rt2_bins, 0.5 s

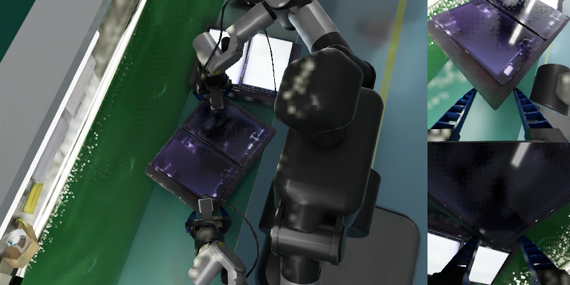R 365 -277 82, -1 0 -100, 89 46 -1, 74. L 252 129 86, 24 -64 -73, -90 -43 8, 79. Camera 128 462 1561, 11 -36 -93, -95 -30 0

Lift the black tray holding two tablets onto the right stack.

0 113 110 128 131 128 110 82 140 116 128 127 129 111 72
